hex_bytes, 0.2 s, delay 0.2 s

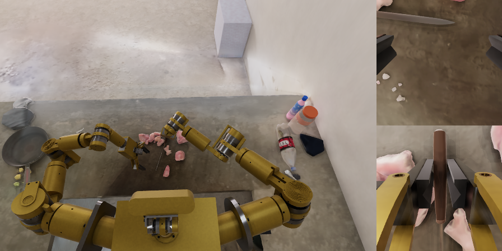R -115 1232 634, -11 92 38, 94 22 -25, 15. L -218 1156 435, 37 93 -4, -12 0 -99, 90. Camera 1265, 2 86 50, 100 -2 0

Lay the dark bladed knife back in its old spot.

85A8136CB800800800FFF800800800800800800000
